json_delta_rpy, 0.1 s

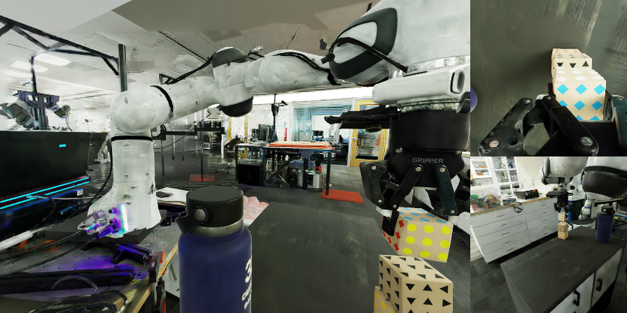R 576 -263 536, -1 1 -100, 99 -16 -1, 52. Camera 346 -535 669, -8 99 -11, 100 8 0

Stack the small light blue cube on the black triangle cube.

{"arm": {"position": {"x": 0.0, "y": 0.0, "z": 0.4}, "grip": 0.13}}
